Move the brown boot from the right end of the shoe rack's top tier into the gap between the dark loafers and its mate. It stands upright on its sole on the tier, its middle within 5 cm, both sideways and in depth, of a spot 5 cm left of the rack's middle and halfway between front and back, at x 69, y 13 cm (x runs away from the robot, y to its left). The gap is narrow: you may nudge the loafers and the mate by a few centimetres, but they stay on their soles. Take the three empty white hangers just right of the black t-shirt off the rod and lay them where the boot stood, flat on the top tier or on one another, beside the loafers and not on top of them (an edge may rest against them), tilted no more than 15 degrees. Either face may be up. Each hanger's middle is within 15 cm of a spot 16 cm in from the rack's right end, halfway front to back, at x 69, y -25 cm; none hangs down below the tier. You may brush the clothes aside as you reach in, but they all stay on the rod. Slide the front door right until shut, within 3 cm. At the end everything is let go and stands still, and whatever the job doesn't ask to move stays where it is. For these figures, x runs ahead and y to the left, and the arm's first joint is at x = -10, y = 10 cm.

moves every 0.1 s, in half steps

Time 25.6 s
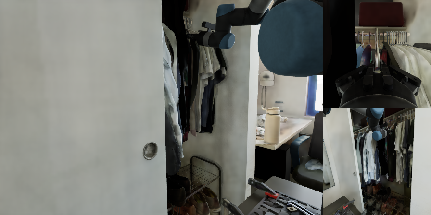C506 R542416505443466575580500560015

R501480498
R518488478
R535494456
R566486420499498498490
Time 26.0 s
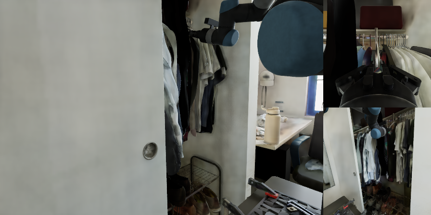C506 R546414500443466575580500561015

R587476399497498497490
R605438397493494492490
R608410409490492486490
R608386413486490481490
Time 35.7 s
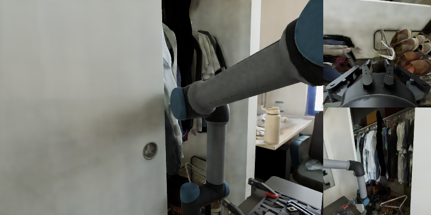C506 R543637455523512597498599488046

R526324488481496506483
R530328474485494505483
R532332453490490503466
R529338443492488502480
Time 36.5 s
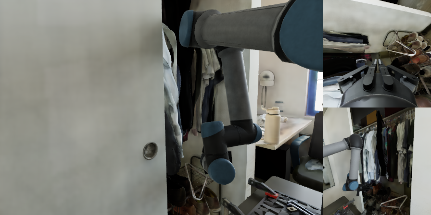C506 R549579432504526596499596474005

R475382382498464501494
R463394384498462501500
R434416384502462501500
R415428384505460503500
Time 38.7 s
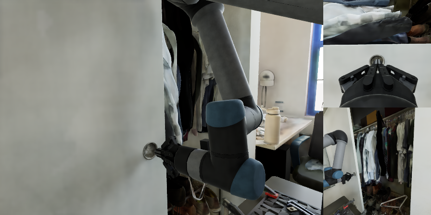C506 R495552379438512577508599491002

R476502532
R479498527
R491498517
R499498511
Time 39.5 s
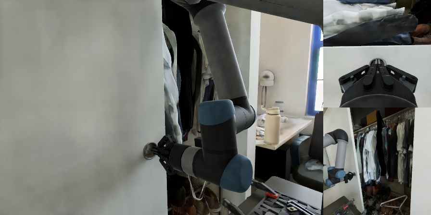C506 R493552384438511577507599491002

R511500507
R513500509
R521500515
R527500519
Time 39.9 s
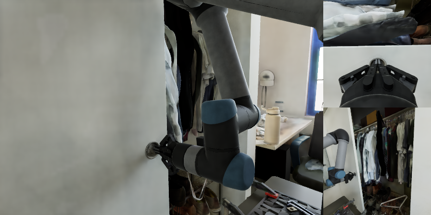C506 R495551386437511577507599491002

R537500526
R543500531
R554500540
R559500545
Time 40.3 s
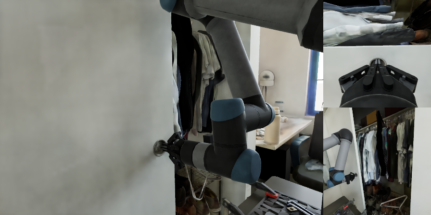C506 R503551392437511577507599491002

R567502549
R570502552
R570502552
R567500551
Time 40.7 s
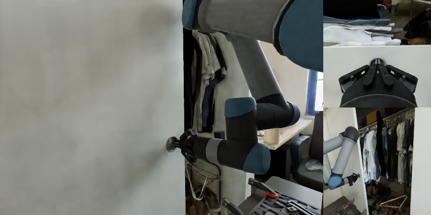C506 R514551401437511577507599492002

R559500545
R554502542
R546502536
R543502531
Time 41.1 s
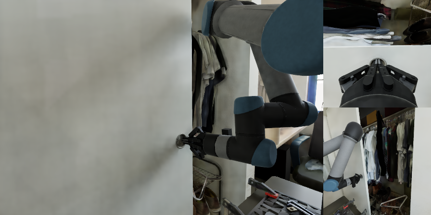C506 R523551408438511577507599492002

R535502525
R530502522
R522502516
R517500514
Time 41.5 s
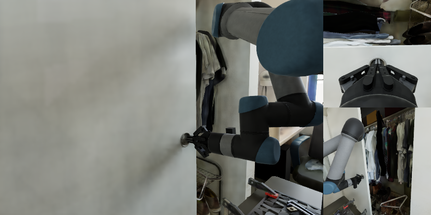C506 R528551412438511577507599491002

R509500510
R504500507
R501500504
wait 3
R505498503
R506498505
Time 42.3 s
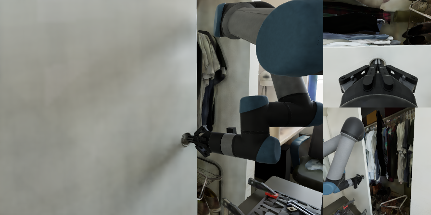C506 R529551413438511577507599491002

R509498508
R509500508501502502499
R514500512
R519500513
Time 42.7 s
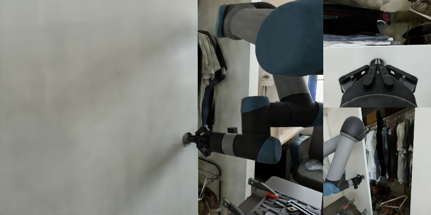C506 R531551414438511578506599491002

R527500521
R533500526
R544500535502500501499
R551500539
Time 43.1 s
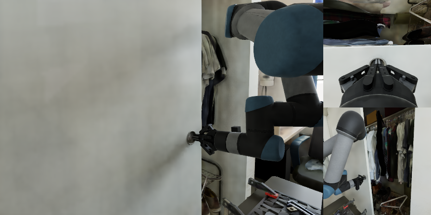C506 R537551418438510577506599492002

R561500549505502503499
R566500551
R569500556
R571500556502500501499
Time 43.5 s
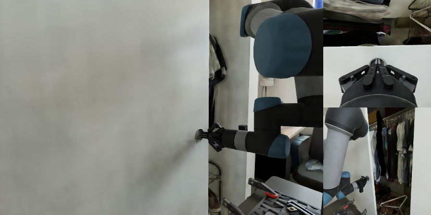C506 R548551427438508578505600494002

R571500556
R572500558503500503499
R572500558503502503499
R570500558
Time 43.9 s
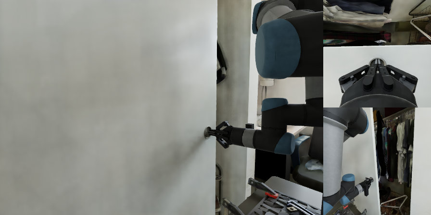C506 R560552437438505578503600495002

R571500556503500503499
R571498556
R571498556505500503499
R569500556
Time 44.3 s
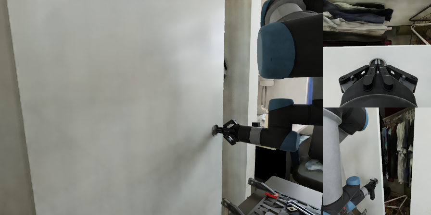C506 R572551447437503578502600497002

R571500556
R571500556502500501499
R571500554
R571500554503502503499
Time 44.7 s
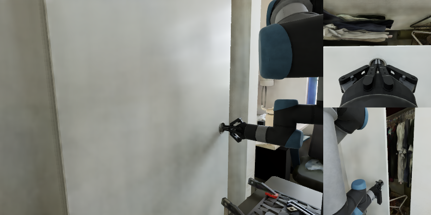C506 R584551457437501578501600499002

R571502554503502503499
R571502554
R571502554503500503499
R571502554
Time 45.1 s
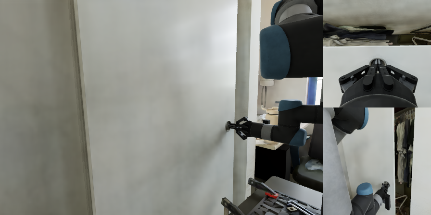C506 R597551467438499578499600501002

R568502553503500503499
R566502551
R560502547503500503499
R554502542
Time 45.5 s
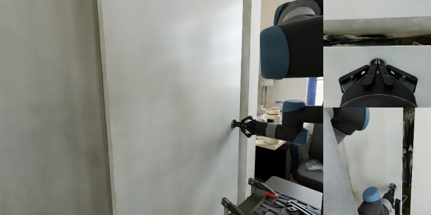C506 R608551476438496578497600503002

R548504536
R543504531
R535504525502500501499
R530502522
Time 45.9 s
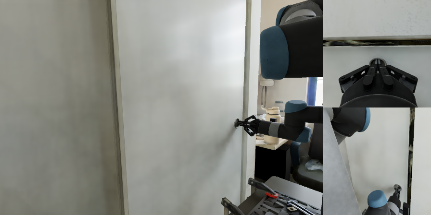C506 R615551481438495578497600504002

R521504515
R516504512
R510504499
R507504489
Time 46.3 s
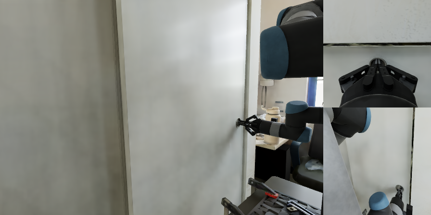C506 R618551483438495578497600504002

R509504474500504500499
R511502466500506500499
R512502450498512501499
R512500444498516501499
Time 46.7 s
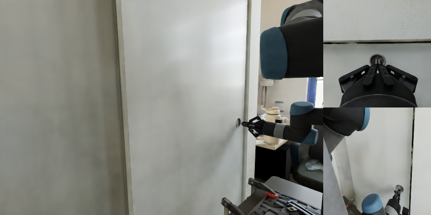C506 R620552476442495581497600504002

R510500443500518500540
R509498447500518500540
R507500460500514500540
R504498472500512500540
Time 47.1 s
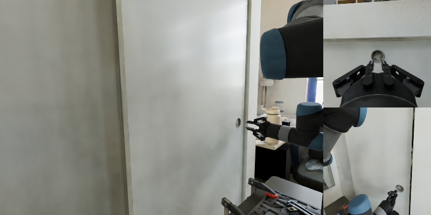C506 R621552468450495587497600504031

R502500487502506499540
R500500494500502500540
R499500498500500500537
R498500499498500501525
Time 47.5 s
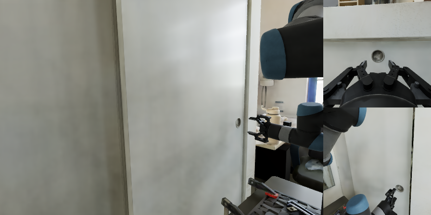C506 R622552467452495587497600505077

R499500498500500500514
hold
hold
hold
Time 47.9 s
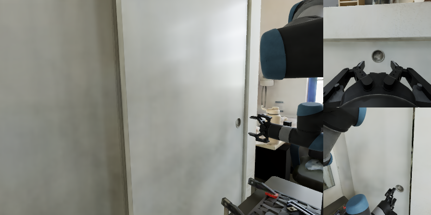C506 R622552467452495587498600505085

hold
hold
hold
hold
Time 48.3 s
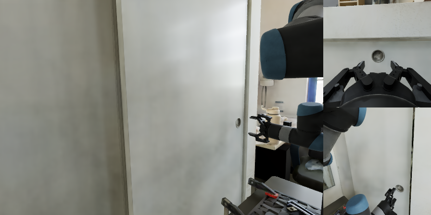C506 R622552467452495587498600505085

hold
hold
hold
hold
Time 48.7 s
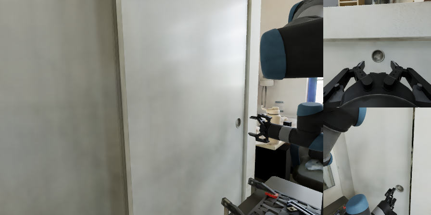C506 R622552467452495587498600505085

hold
hold
hold
hold
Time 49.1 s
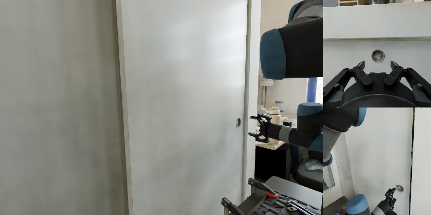C506 R622552467452495587498600505085

done
